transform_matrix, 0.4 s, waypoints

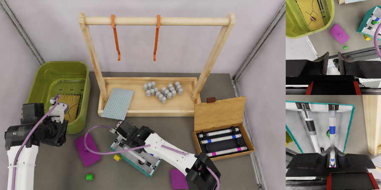R 285 5 91, 29 12 -95, 82 -55 18, 15. L 264 329 251, 40 -10 -91, -25 -97 0, 34. Camera 4 -2 1050, 50 0 -86, 1 -100 1
right matrix: 0.499 0.818 0.286 0.285 0.829 -0.547 0.120 0.005 0.254 0.177 -0.951 0.091; gripper: 0.015
left matrix: 0.879 -0.251 0.405 0.264 -0.229 -0.968 -0.104 0.329 0.418 -0.001 -0.908 0.251; gripper: 0.034

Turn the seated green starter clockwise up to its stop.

right matrix: 0.437 0.672 0.598 0.287 0.872 -0.479 -0.099 0.003 0.220 0.565 -0.795 0.092; gripper: 0.000
left matrix: 0.879 -0.251 0.405 0.264 -0.229 -0.968 -0.104 0.330 0.418 -0.001 -0.908 0.251
